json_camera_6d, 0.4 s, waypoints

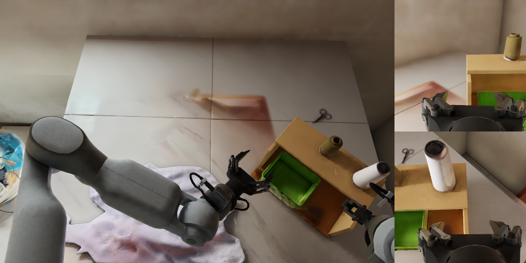R 426 220 721, 30 12 95, 73 61 -31, 89. L 186 86 823, 65 -46 61, 73 61 -31, 89. Camera 922, 0 -46 -89
{"right": {"position": [0.426, 0.220, 0.721], "rotation": [0.612, -0.784, -0.099, 0.730, 0.609, -0.310], "gripper": 0.089}, "left": {"position": [0.186, 0.086, 0.823], "rotation": [0.228, -0.641, -0.733, 0.728, 0.612, -0.309], "gripper": 0.089}}

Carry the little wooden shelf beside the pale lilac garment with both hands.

{"right": {"position": [0.428, 0.219, 0.720], "rotation": [0.616, -0.781, -0.103, 0.726, 0.613, -0.311], "gripper": 0.089}, "left": {"position": [0.185, 0.084, 0.822], "rotation": [0.222, -0.643, -0.733, 0.733, 0.606, -0.309], "gripper": 0.089}}
